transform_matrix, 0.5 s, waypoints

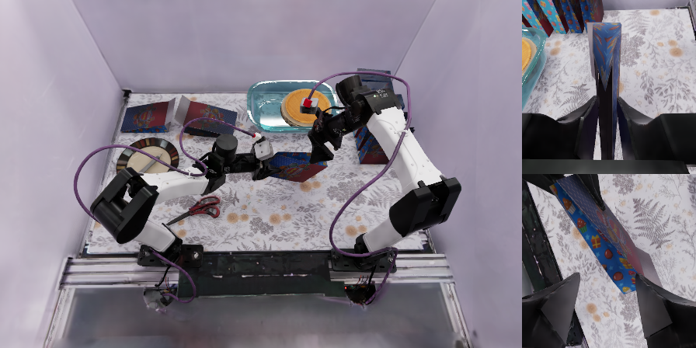R 258 -126 247, 6 66 -75, 94 -28 -18, 66. L 246 -28 174, 21 -96 -19, -98 -20 -10, 24. Camera -220 27 942, 49 0 -87, 2 -100 1
right matrix: 0.329 0.943 0.056 0.258 0.700 -0.283 0.655 -0.126 0.634 -0.177 -0.753 0.247; gripper: 0.066
left matrix: -0.061 -0.975 0.213 0.246 -0.202 -0.197 -0.959 -0.028 0.977 -0.102 -0.185 0.174; gripper: 0.024

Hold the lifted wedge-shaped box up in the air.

right matrix: 0.711 0.685 0.160 0.290 0.460 -0.625 0.631 -0.071 0.532 -0.375 -0.759 0.276
left matrix: -0.105 -0.756 0.646 0.260 -0.341 -0.583 -0.737 0.011 0.934 -0.298 -0.196 0.172; gripper: 0.000
